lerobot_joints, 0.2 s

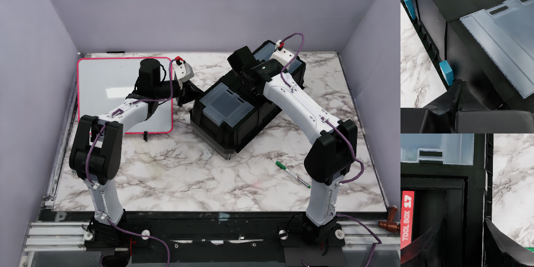R joints 31 110 107 -65 52 62, 417 -183 211, 59 -56 -58, -68 -74 3, 45. L joints -16 108 70 21 58 15, 429 43 176, 25 -95 -18, -97 -26 0, 1. Camera -157 43 956, 48 0 -88, 0 -100 0
{"right_j1.pos": 30.7, "right_j2.pos": 110.4, "right_j3.pos": 106.7, "right_j4.pos": -65.1, "right_j5.pos": 52.1, "right_j6.pos": 62.4, "right_grip.pos": 48, "left_j1.pos": -16.5, "left_j2.pos": 107.9, "left_j3.pos": 70.0, "left_j4.pos": 20.6, "left_j5.pos": 57.6, "left_j6.pos": 14.6, "left_grip.pos": 2}

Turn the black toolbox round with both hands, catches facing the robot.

{"right_j1.pos": 30.8, "right_j2.pos": 108.9, "right_j3.pos": 104.1, "right_j4.pos": -60.9, "right_j5.pos": 53.2, "right_j6.pos": 59.1, "right_grip.pos": 42, "left_j1.pos": -18.5, "left_j2.pos": 105.5, "left_j3.pos": 65.0, "left_j4.pos": 24.2, "left_j5.pos": 54.3, "left_j6.pos": 12.0, "left_grip.pos": 0}
